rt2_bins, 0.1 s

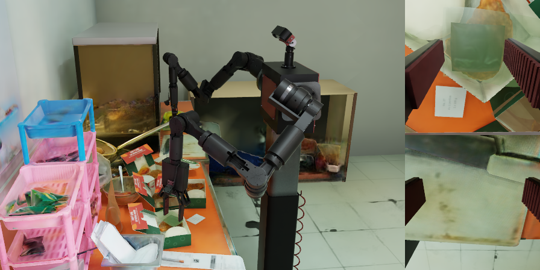R 442 -434 128, -1 0 -100, 1 -100 0, 86. L 482 461 63, 6 -4 -100, 80 -60 7, 58. Camera 508 1778 859, -10 -93 -34, -99 10 0

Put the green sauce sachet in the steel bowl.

0 128 128 128 128 128 128 0 128 128 127 128 128 128 83
